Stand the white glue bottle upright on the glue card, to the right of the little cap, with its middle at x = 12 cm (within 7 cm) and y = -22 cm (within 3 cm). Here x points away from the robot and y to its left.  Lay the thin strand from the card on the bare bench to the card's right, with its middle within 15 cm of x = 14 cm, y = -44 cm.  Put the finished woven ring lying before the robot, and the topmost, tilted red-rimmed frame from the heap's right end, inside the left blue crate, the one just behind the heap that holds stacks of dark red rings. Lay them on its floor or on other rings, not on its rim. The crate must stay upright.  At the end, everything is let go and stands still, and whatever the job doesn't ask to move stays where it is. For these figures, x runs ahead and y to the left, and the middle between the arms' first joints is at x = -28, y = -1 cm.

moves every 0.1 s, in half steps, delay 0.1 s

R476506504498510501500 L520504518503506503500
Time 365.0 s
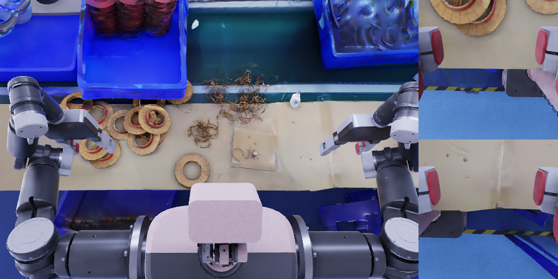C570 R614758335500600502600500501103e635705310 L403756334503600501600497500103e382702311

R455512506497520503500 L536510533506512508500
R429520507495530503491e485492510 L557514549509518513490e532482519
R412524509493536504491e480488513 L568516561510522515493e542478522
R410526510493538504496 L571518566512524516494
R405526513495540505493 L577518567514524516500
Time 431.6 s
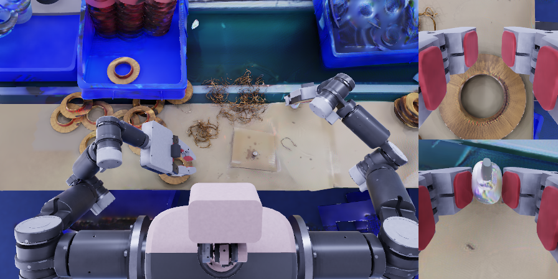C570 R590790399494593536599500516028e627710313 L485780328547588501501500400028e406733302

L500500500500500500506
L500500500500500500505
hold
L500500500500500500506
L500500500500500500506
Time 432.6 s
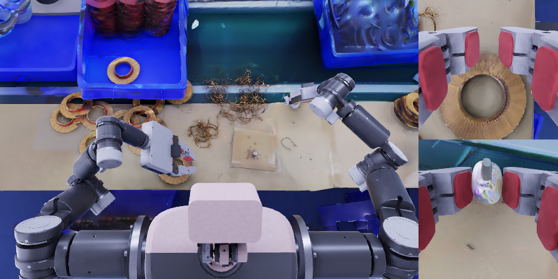C570 R590790399494593536599500516028e627710313 L485780328547588501501500400026e406733302

L500500500500500500507
hold
hold
L500500500500500500509
hold
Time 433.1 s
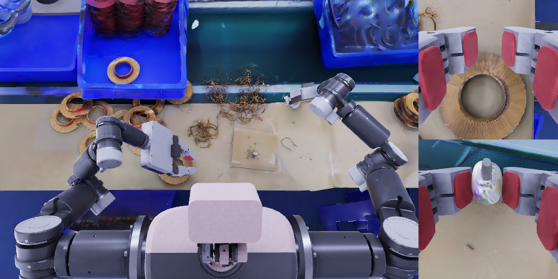C570 R590790399494593536599500516028e627710313 L485780328547588501501500400032e406733302

hold
L500500500500500500509
hold
hold
R499486498 L472504503500500500496
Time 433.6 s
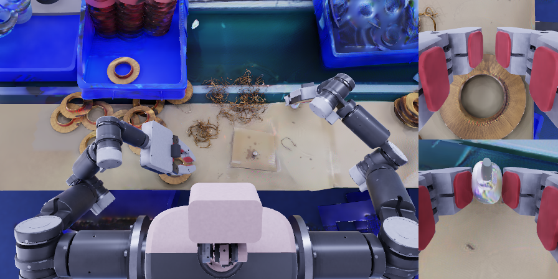C570 R590790399494593536599500516028e627709313 L485780328547588501501500400028e405734301

R499470496 L445508505500500500489
R498460485 L427512509
R494456476 L416514510
R492464477 L450532507
R494470478 L484550504
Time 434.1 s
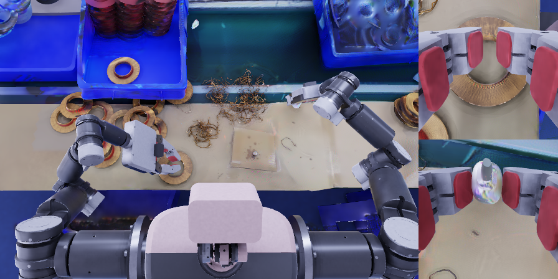C570 R589781395494593536599500516028e628707313 L469784330547588501502501400019e395736297

R497484487 L504546499
L509536498499500502505
L513532497
L515530498
L509516498500500500535
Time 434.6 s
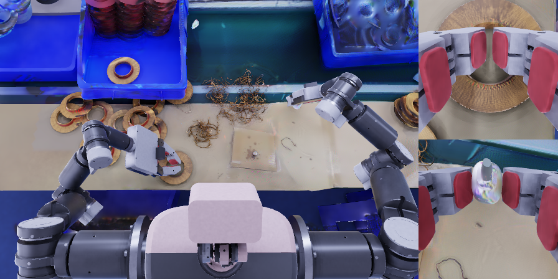C570 R589779393494593536599500516028e629707313 L472794330547588501501500400019e394740293

L502504499500500500536
L500500500500500500538
L500500500500500500533
L501500498500502500526
L501500498500500500526
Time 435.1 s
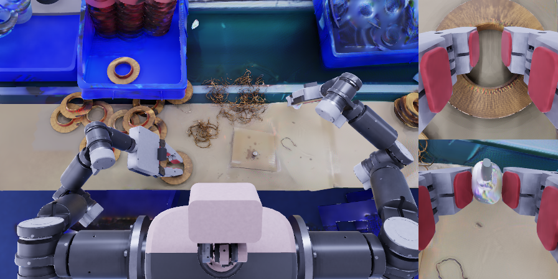C570 R589779393494593536599500516028e629707313 L472794330547588501501500400039e395740293

L498480501500500500526
L498460499498500499526
L495444505500500500526
L489434511502500501526
L486442513502500501526
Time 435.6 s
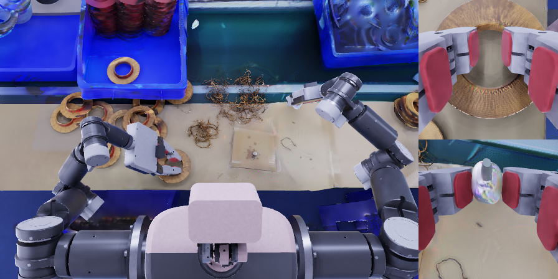C570 R589779393494593536599500516028e629707313 L471786330546589500501500400040e395736297

L489454511500500500525
L494474507500500500525
L499492504501500498526
L500500500500502500526
L500500500500502500525
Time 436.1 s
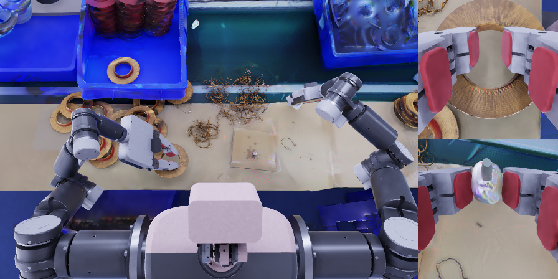C570 R589779393494593536599500516028e629707313 L469778331547588500501500400040e395731301

L500500500500500500525
L500500500500500500526
L500500500500500500526
R481500478 L491478516500492500525
R465498455500496500500 L485456533500482500525
R447498431498492499500 L477432552502474501526
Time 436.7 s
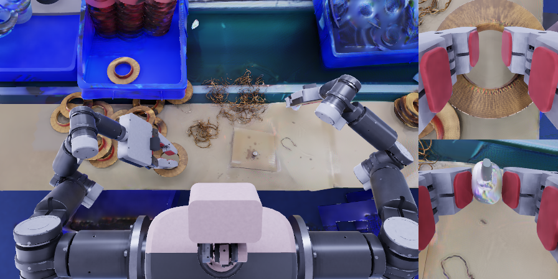C570 R585778389493593536599501517028e628709313 L468774335547588503507500400040e395727304

R436498418498492499500 L472418563502468501526
R429498412500490500500e468544495 L470412569502466501525
R430496410500492500500e454548493 L468412568499468502525
R425500411499492502500 L465416571500466500526
R429502412500490500500 L464420575502462501526
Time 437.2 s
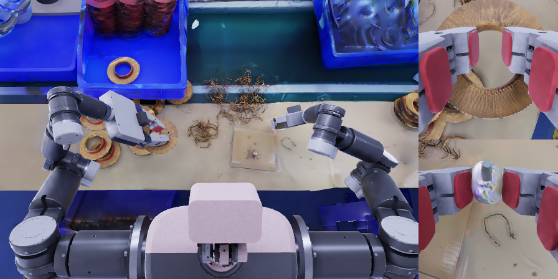C570 R568778365491594534597500523028e621718311 L459752352543589517537499407040e395712312

R447524431500492500500 L460436584504454499525
R460546449e457568467 L458450590505446495525
R481546470e461570462 L455458593505444495526
R485538481 L455460593505446495526
R495530495 L462466597505450495525
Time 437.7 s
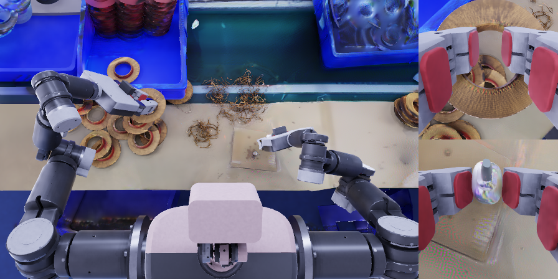C570 R559786354490594534596500526028e612729306 L449739373533587536573500432040e395702315

R499526498e486532475 L469472603505452495525
R502514499500500500520e476532475 L485486606507464496525
R497506497500500500520 L499496608509474498525
R498502499500500500528 L501504608509476498525
R500500500500500500522e477516485 L502504611509478498525
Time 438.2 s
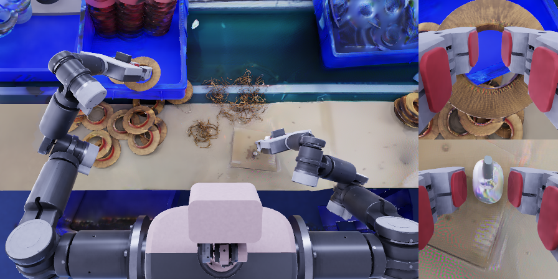C570 R559790353490593534596500527060e608734303 L444735405520582553593500464040e402695317

R502476499498500499512e460506495 L505506609509478498525
R498456493494500500500 L505504609509476496525e555462505
R501440498494500498506 L504536590505480497525
R503436497494500498506 L505566570502486499525
R509426498492502498500 L500594537498494501525
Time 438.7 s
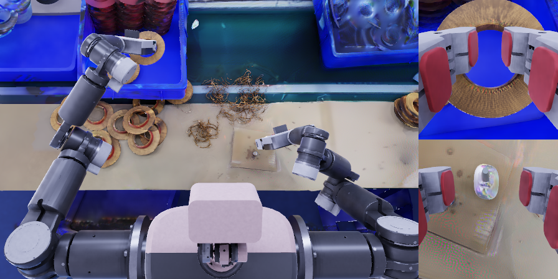C570 R560779352492595530597500526078e601728306 L445742432511578562598499483041e411690318

R516418500490506497500e453436533 L499608512496498501525
R522414502490508499500e466426532 L498612506494498500525
R529414502490508499500 L499610504494500500525
R531434502492506498500 L499584502498500501525
R527456501492506500500 L498566499498500501525
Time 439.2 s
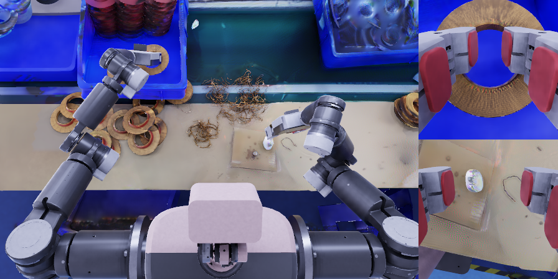C570 R567758353496597523598500519078e595712314 L444769434510580559599500484041e415697318

R517480499e523472513 L501544502498500501525
R505496497e527486508 L499532502500500500525
R505502497 L500526500500500500525
L498532499498500499525
L500518500500500500478
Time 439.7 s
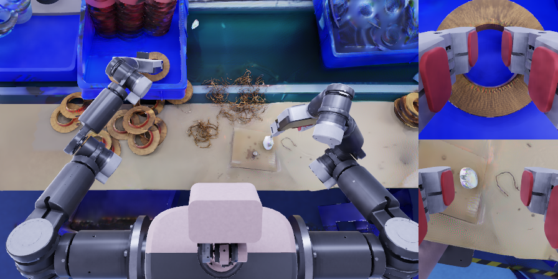C570 R569755353496598520599500517078e598706316 L444778435510581558599499484041e416700317

Re518494503 L500502500500500500478
Re526492505 L500500500500500500490
R504500501 L500498500500500500509
hold
hold
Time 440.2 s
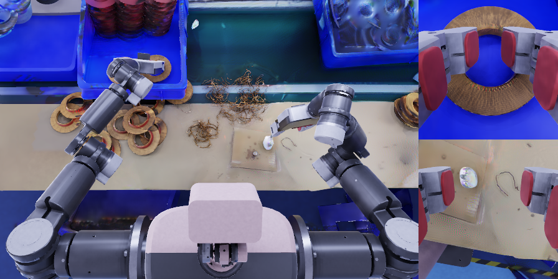C570 R569755353496598520598500518078e600705317 L445778435510581558599499483021e416700317

L500500500500500500506
hold
hold
L500500500500500500505
L500500500500500500505
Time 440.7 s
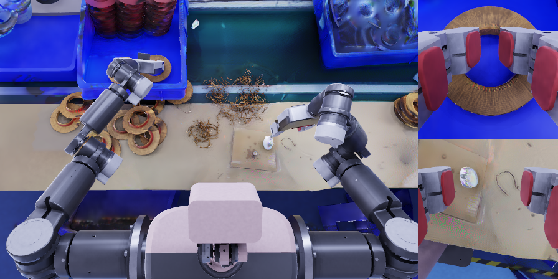C570 R569756353496598520598500517078e600705317 L445778435510581558599499483031e416700317

hold
hold
L500500500500500500508
hold
hold
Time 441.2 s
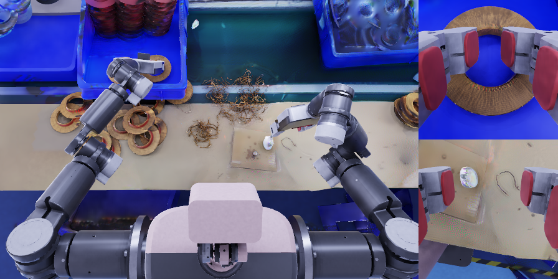C570 R569756353496598520598500517078e601705317 L445778435510581558599499483021e416700317

L500500500500500500506
hold
hold
L500500500500500500506
hold
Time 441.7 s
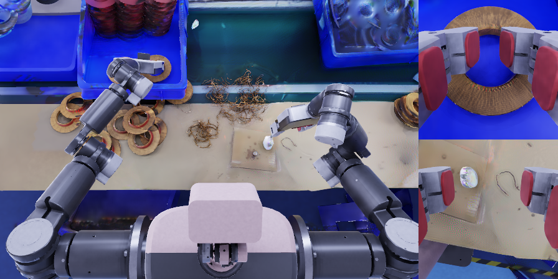C570 R569756353496598520598500517078e601705317 L445778435510581558599499483031e416700317

hold
hold
L500500500500500500507
hold
hold
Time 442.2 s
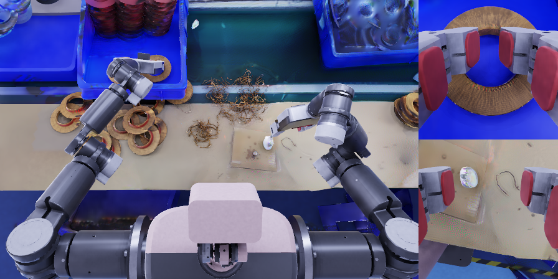C570 R569756353496598520598500517078e601705317 L445778435510581558599499483021e416700317

L500500500500500500507
hold
hold
L500500500500500500505
hold
